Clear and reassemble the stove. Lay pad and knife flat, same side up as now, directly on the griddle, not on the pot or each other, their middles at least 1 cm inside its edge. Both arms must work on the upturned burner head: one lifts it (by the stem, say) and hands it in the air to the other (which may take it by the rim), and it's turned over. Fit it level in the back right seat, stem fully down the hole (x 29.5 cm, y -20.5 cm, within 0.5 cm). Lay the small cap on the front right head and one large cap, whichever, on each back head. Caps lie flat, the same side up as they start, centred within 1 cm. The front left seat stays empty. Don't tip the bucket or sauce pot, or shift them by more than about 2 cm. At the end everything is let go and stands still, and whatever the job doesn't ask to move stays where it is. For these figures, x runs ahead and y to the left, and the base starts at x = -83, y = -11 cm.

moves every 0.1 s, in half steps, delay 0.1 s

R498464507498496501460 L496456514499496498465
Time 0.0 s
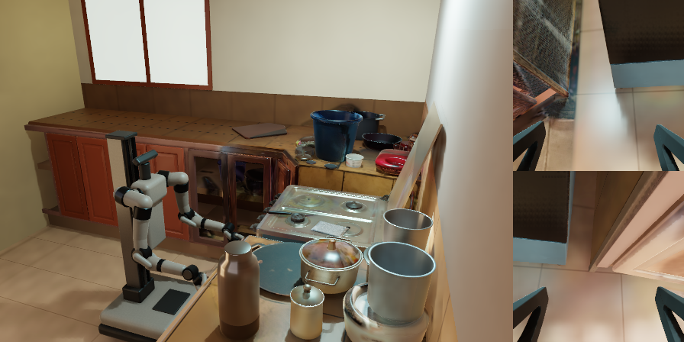C519 R461812626566565462469477408089e353760675 L503817759571568485465516408089e389762790

R498434518501492502460 L492412532498492494465
R499412522500490500465 L495384542496490493478
R498418524501490502485 L491392547498488494500
R498420526501488502500 L486398545499490496500
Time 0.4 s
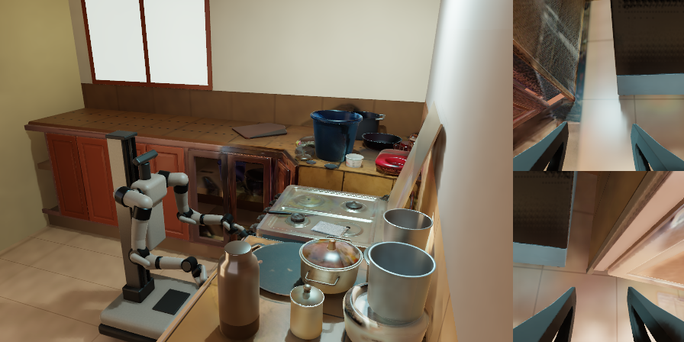C519 R461796628566565463473475407040e351759672 L502796764574565487470515406053e387762793

R498420526501488502500 L486398541498490494500
R500414525499488503500 L489394544498490494500e497502497
R499412523499488503500 L488394540498490494500e504500492
R499412523500488500500 L489394537496490495500
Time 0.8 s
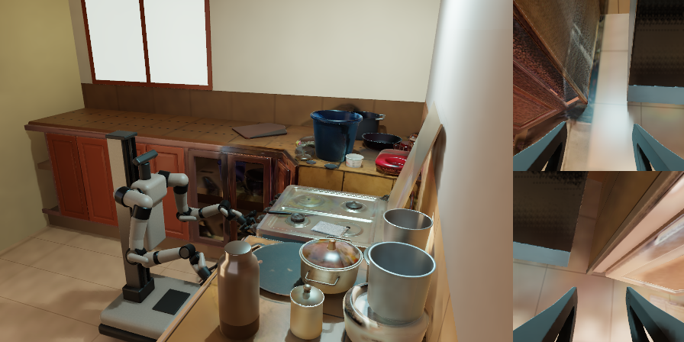C519 R460779631567566467480473406040e350756667 L499775772577563491477515404053e387762795

R499414523500490500500 L491392535496490495500
R498414520501490502500 L492384532494492494500
R500410519499488503500 L493382530493492492500
R500408519498488501500 L492384532496492493500
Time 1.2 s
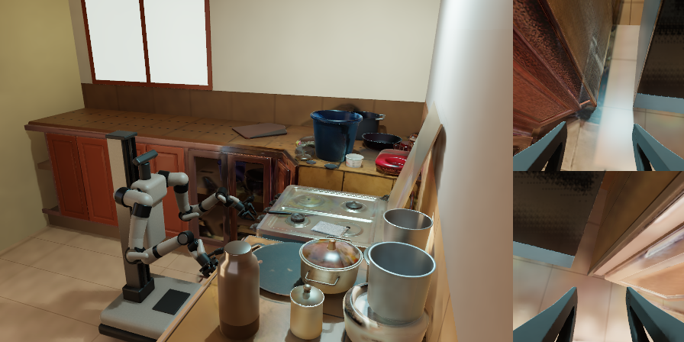C519 R459763635568567470486472405040e352751662 L497755780580560495484514402053e391759795

R499410522498490501500 L492386532496492493500
R498412520499490503500 L492382532496492493500
R499410522499488503500 L493382542499490492500
R496404520499488503500 L494384544499492490500
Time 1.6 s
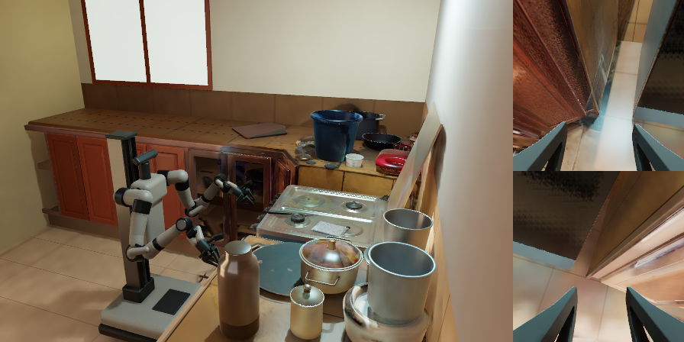C519 R459747637569567473492470405040e355743656 L495733786583556496489510401053e398752798

R499434517500492500500 L494422527501492497500
R499436515500494500500 L493420523501494496500
R496460514e484432489 L493442517501494502500
R495444516501492504500e487422481 L491422528499494496500
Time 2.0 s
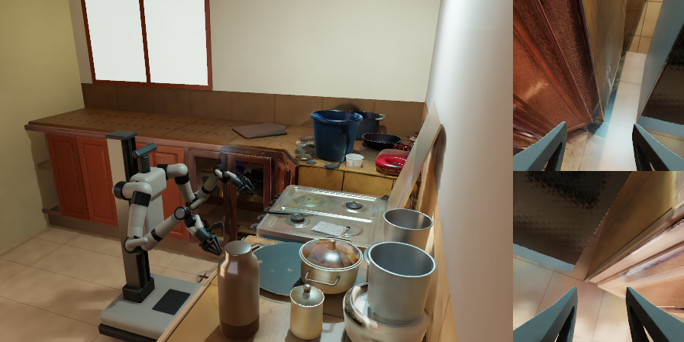C519 R459733640571566475496469405040e355731654 L495719791585553499493509401053e398741800

R494460508 L491446516499494503500
R494444513499494504500 L491422528500490500500
R496424520499492503500 L490404533499494492500
R496444518501492502500 L490420527499492498500
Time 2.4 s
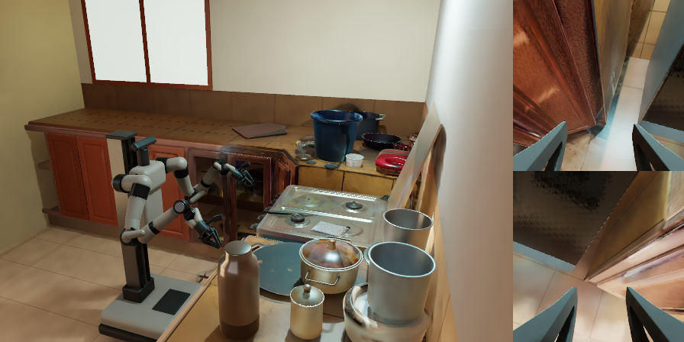C519 R458725641570568476499468405040e353719651 L493707796586551501496508400053e397732800

R498434520501492502500e492418482 L491420522499496496500
R497458518501492502500e486424484 L492444513499494503500
R496444512499494503500 L491422528499492496500
R496458508 L492444515499492503500
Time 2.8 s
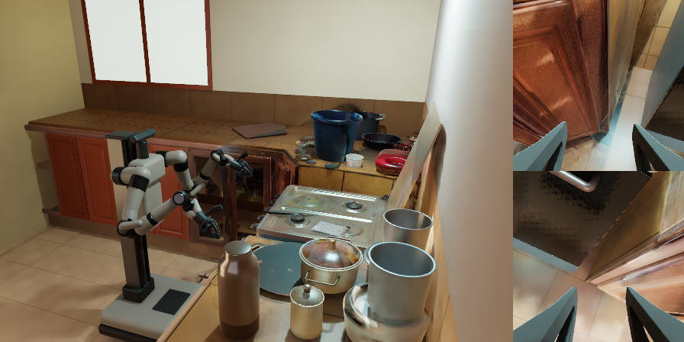C519 R458714643571567479503467405040e351707649 L492695799587549502498507400053e397721801

R494446515499494504500 L491422528499492496500
R497462516501494504500e488428489 L492444515499494503500
R496442518501492504500e492418484 L491424528499494496500
R496458512501494502500 L492446515501494502500
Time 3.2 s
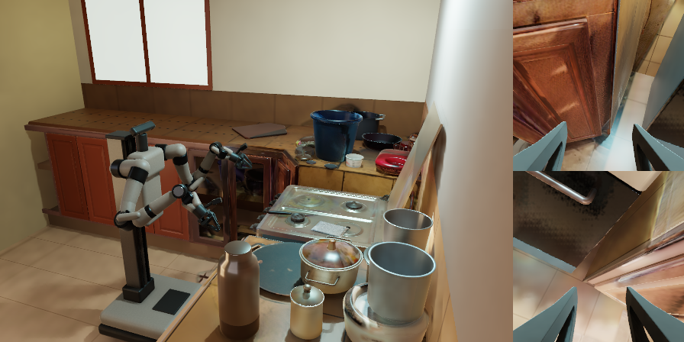C519 R458707645571568482506468406040e350695648 L491684802588548505502506400053e396712801

R495438510499494503500 L490422527500492500500
R496424518499492503500 L491404528497496492500
R495444516499494504500 L489422529497490499500
R497434522501490502500 L492418522501494496500
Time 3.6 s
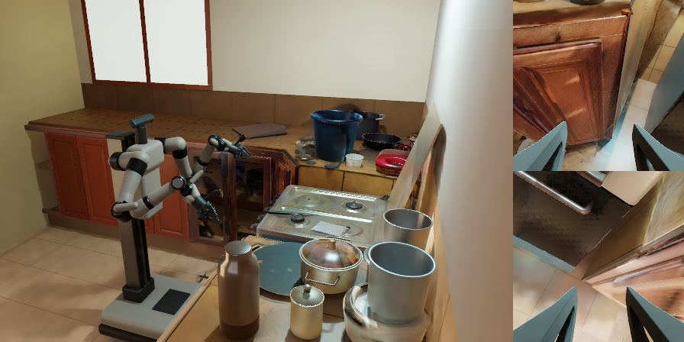C519 R457695645571568481509465407040e349683646 L490670808589545508506504400053e396702802

R496460518501492502500 L492442513499494503500
R495444516501492502500 L491422528499492496500
R496462518501494504500e491426491 L492442515499494503500
R494444519501492504500e496416487 L491424528499492496500
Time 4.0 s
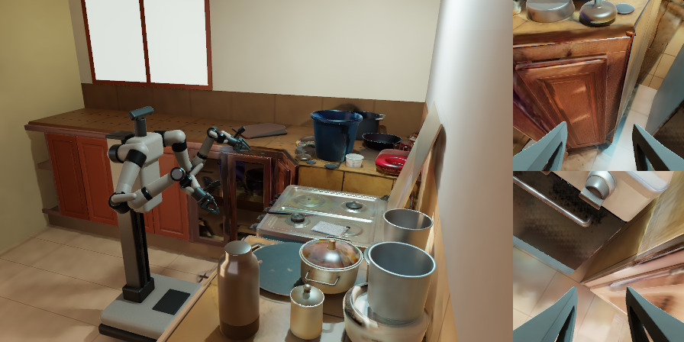C519 R457686648571568484513465407040e348671644 L489659811589544510509503400053e396692802

R496460514 L491444518499494503500
R497434509498496501500 L490422527498492501500
R496420518499492503500 L491402528497494492500
R495444516499494504500 L490422527498492501500
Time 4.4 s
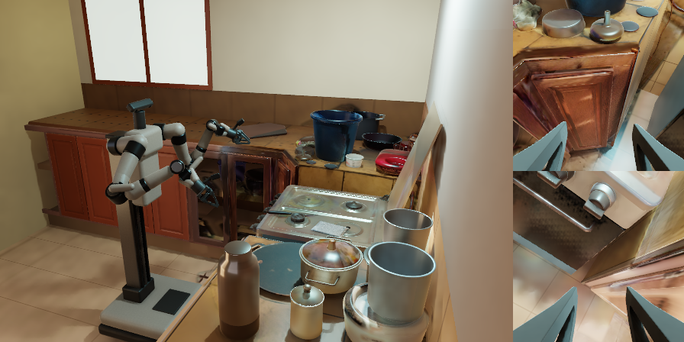C519 R456677649571569485516464408040e347659643 L487646815590542512513501401053e396681802

R496434518501492502500 L493418523499494496500
R495460516503494503500e491424491 L493444517497494505500
R493444517501492504500e494414487 L491426528499492498500
R494462513499494504500 L491444518499492503500
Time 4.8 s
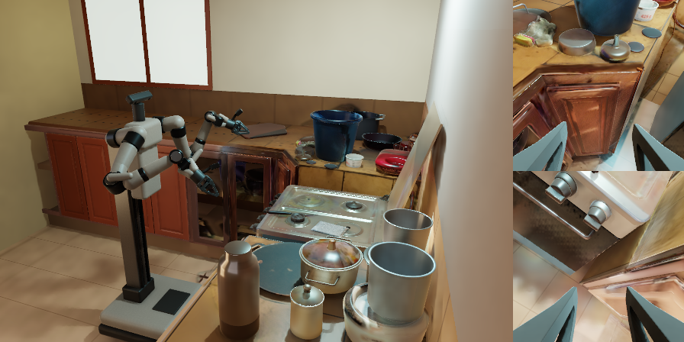C519 R456668652571570489520465409040e347647642 L486634818590540514515500401053e396671803

R497474505 L494468513499494504500
R497494509 L497488505
R496502506 L496498508
R497506505 L496504508
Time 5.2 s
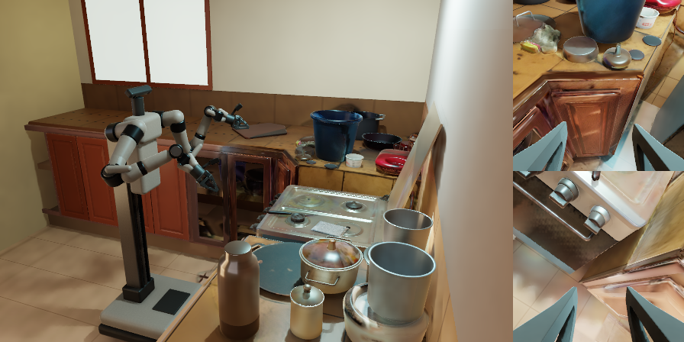C519 R456663652571570488521463409040e346640641 L486629819590540515516500401053e396666803

R498504507 L496504506
R498504507 L497502505
R499502503 L497500505
hold
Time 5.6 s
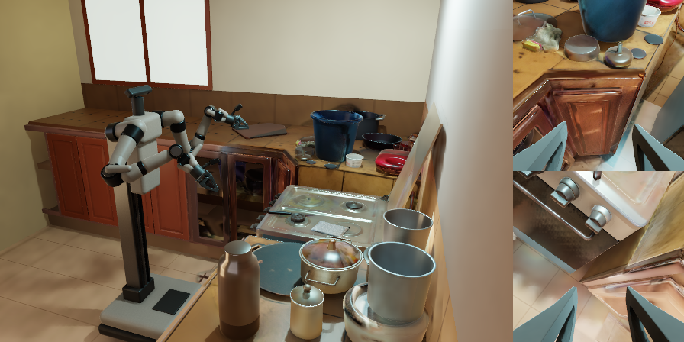C519 R456663652571570489522464409040e346640641 L486630820590541516517500401053e396666803

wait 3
B505499501
B510498501
B515497502
B518496502
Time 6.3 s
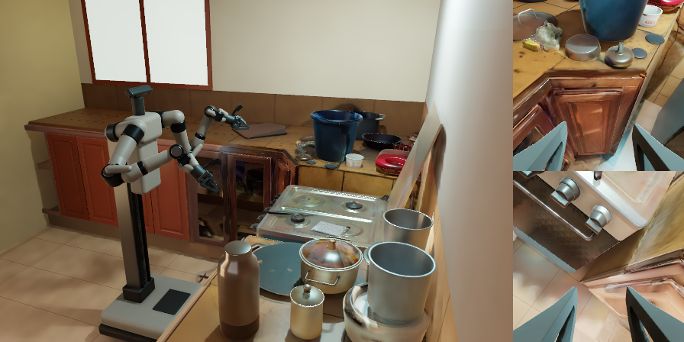C519 R457663651570570489522464409040e347640640 L487630819590541516517500401053e397666802

B519495502
B519495501
B519495501
B519495502
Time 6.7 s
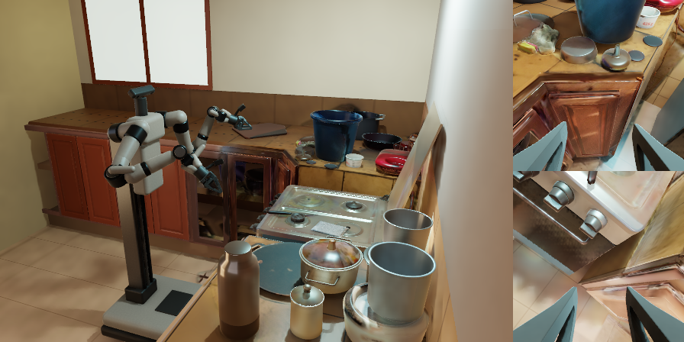C519 R462663649570570489522464409040e352640638 L491630817590541516517500401053e401666799

B519495502
B519495502
B519495502
B519495502
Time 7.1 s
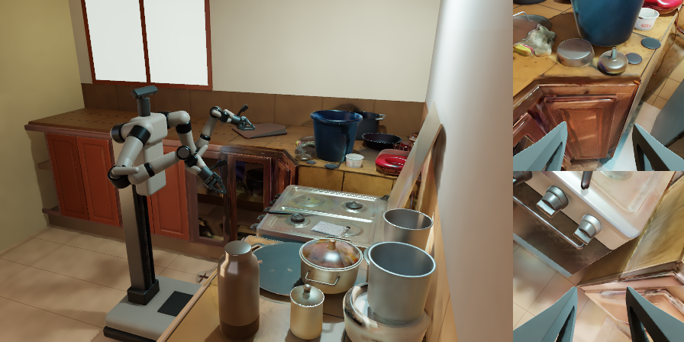C519 R467663647571570489522464409040e356640635 L496630815590541516518500402053e406666797

B519495502
B519495502
B519495502
B519495503
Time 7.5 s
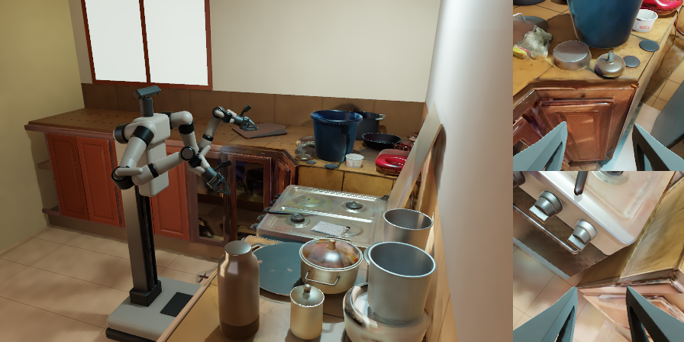C519 R471663645571570490523464410040e361640633 L500630813590541517518500402053e410666795

B519495503
B519495502
B519495502
B518495502
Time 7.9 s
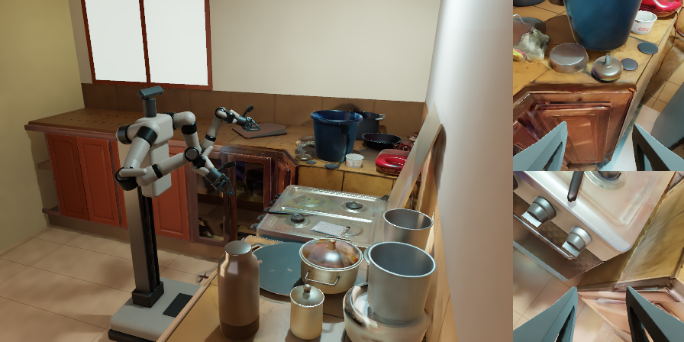C519 R476663643571570490523464410040e366640630 L504630811590541517518500402053e414666792

B518495502
B518495502
B519495502
B519495502
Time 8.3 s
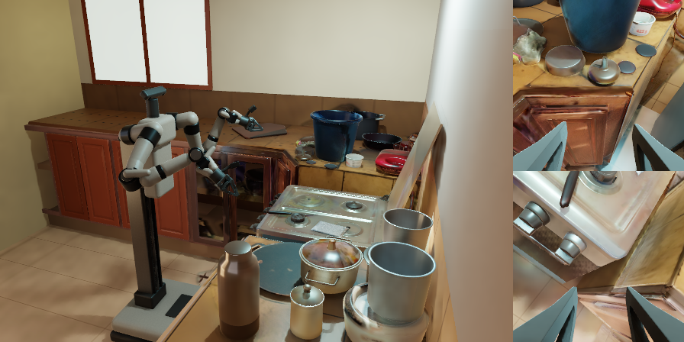C519 R481663641571570490523464410040e371640627 L507630809589541517519500402053e418666790

B519495502
B519495503
B519495503
B519495502
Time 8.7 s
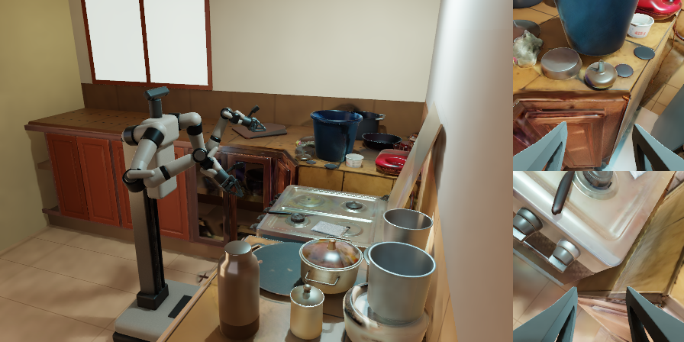C519 R485663639571570491524464410040e375640625 L512630807589541518519500402053e422666788

B519495502
B519495502
B519495502
B519495502
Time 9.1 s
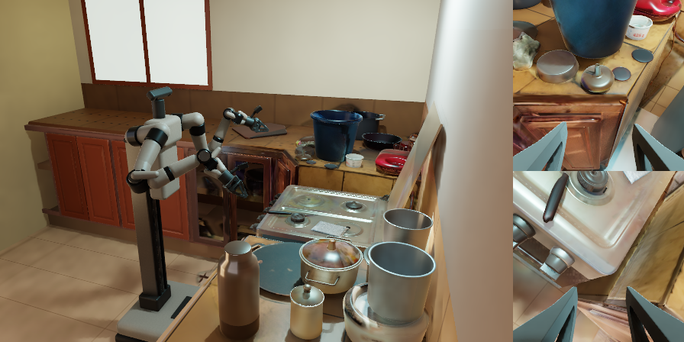C519 R490663637571570491524464410040e380640623 L516630805589541518520500402053e426666785

B519495502
B519495502
B519495502
B519495502
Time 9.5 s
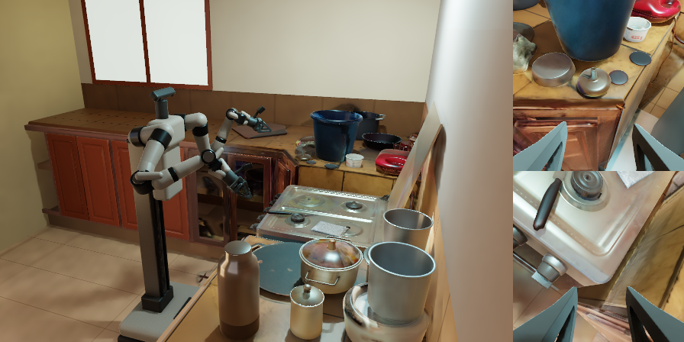C519 R495663634571570491525464410040e385640620 L520630803589541518520500402053e430666783

B519496502
B519496503
B519495502
B519495502
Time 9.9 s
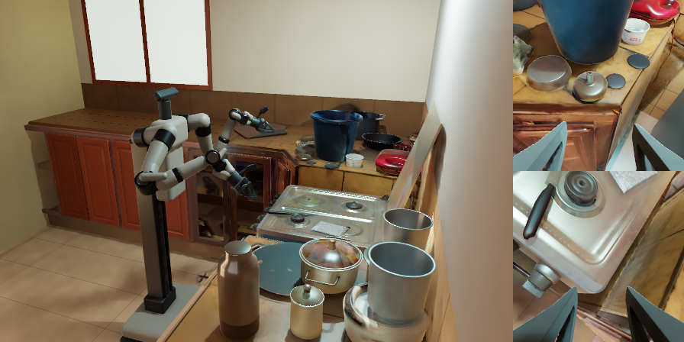C519 R500663633571570491525464410040e390640618 L524630801589541519520500402053e434666781

B519495502
B519495502
B519495503
B519495502
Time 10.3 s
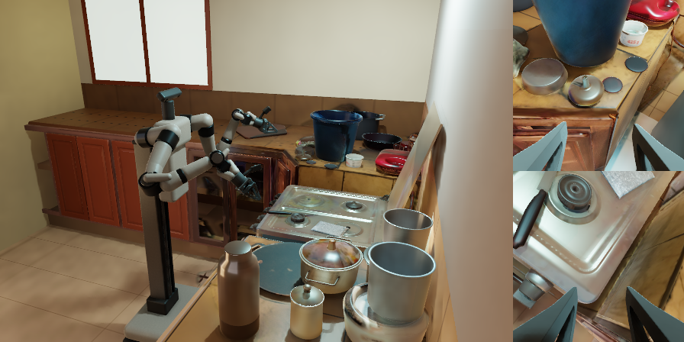C519 R504663631571570492525464410040e395640615 L528630800589541519521500402053e439666779

B519495502
B519495502
B519495502
B519495503
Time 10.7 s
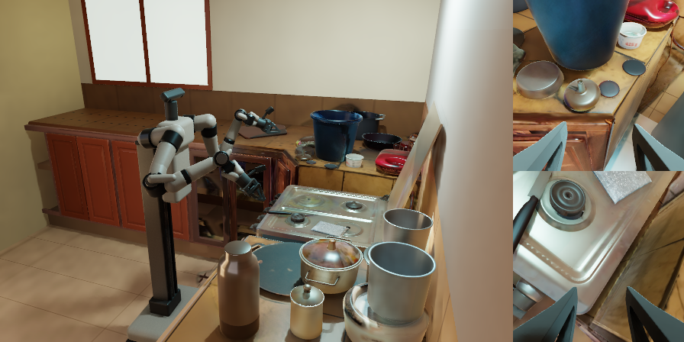C519 R509663629571570492526464410040e400640613 L532630798589541520521500402053e443666777

B519495502
B519495502
B519495502
B519495502
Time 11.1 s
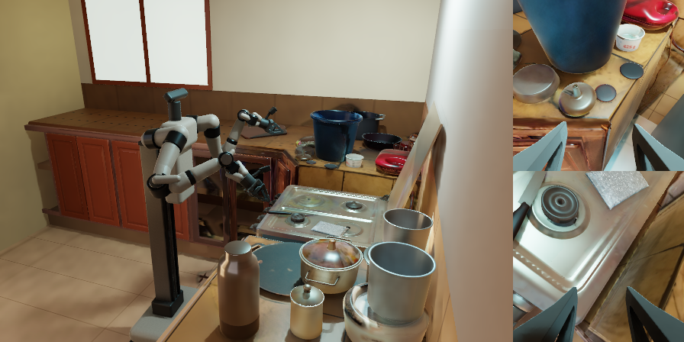C519 R514663627571570492526464410040e405640611 L536630796589541520522500402053e447666774

B519495503
B519495503
B519495502
B519495502
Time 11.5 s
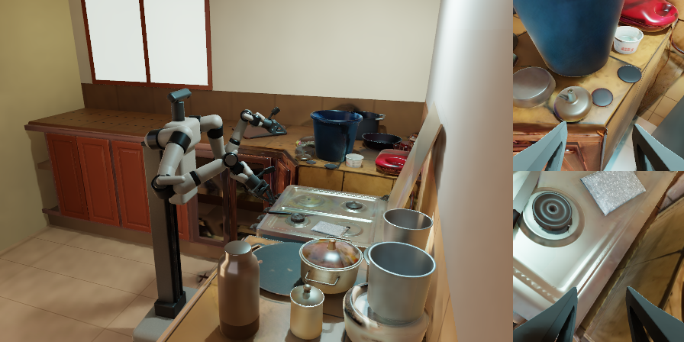C519 R519663625571570493526464411040e410640608 L540630794589541520522500402053e451666772

B519495502
B519495502
B519495502
B519495502
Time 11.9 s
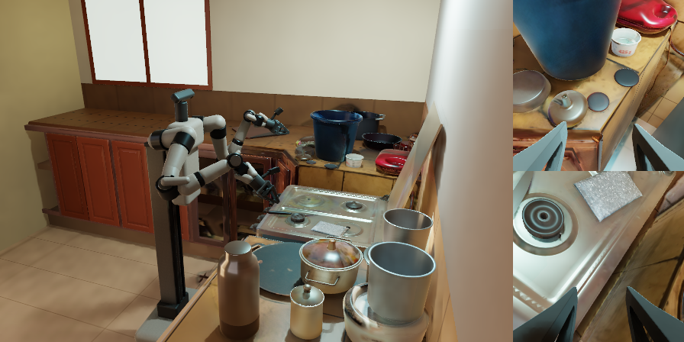C519 R524663623571570493527464411040e414640606 L544630792589541521523500403053e455666770

B519495502
B519495502
B519495502
B519495502
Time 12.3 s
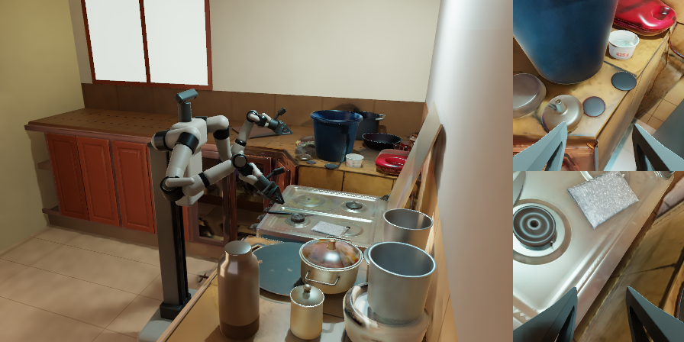C519 R529663621571570493527464411040e419640604 L549630790589541521523500403053e460666768

B519495502
B518495503
B518495503
B518495502
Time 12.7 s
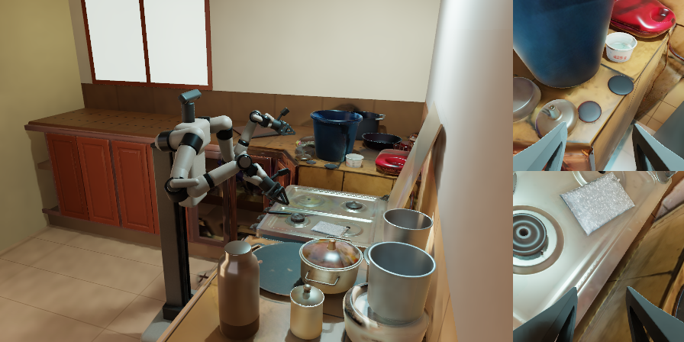C519 R533663619571570494528464411040e424640601 L553630789589541521523500403053e464666766

B519496502
B519496502
B519495502
B519495502
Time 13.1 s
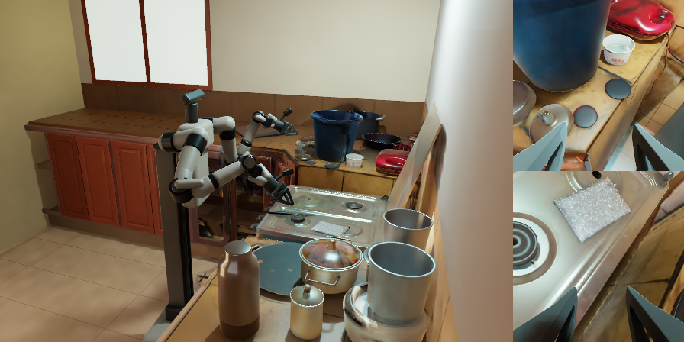C519 R538663618571570494528464411040e429640599 L557630787588541522524500403053e468666764

B519495502
B519495502
B519495502
B519495502
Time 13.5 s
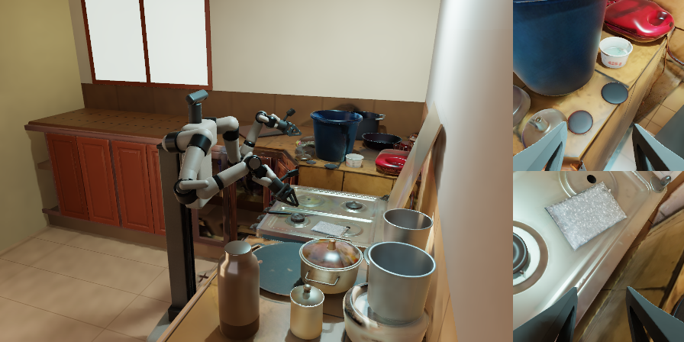C519 R543663616571570494528464411040e434640597 L561630785588541522524500403053e472666762

B519495503
B519495503
B519495502
B519495502
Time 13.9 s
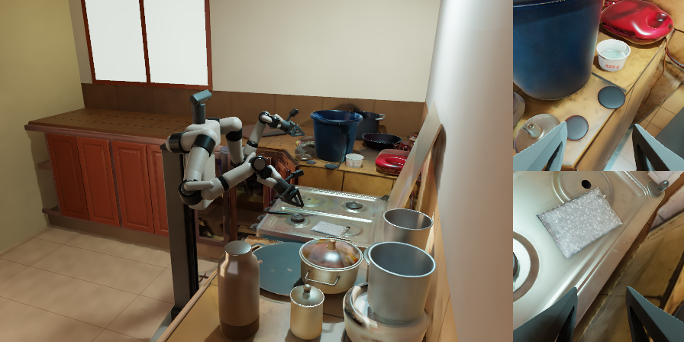C519 R548663614571570494529464411040e439640595 L565630784588541523525500403053e477666760

B519495502
B519495502
B519495502
B519495502
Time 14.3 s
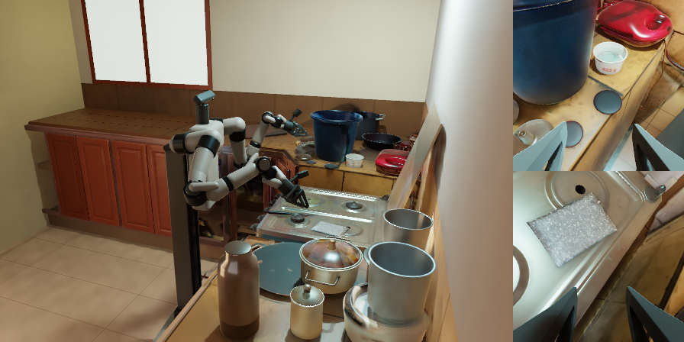C519 R553663612571570495529464411040e444640592 L569630782588541523525500403053e481666758

B519495502
B519495502
B519495503
B519495503
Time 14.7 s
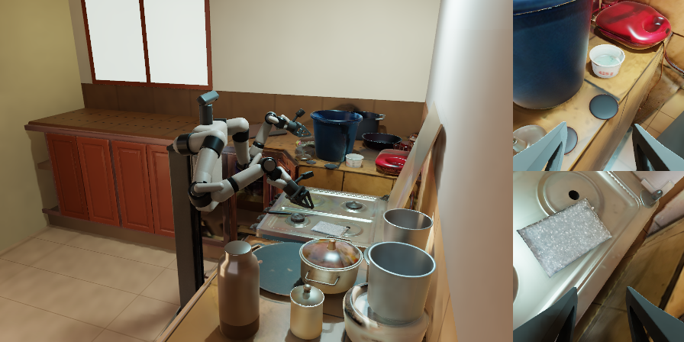C519 R558663611571570495529464412040e449640590 L573630780588541523525500403053e485666756

B519495502
B514496501
B509497501
hold
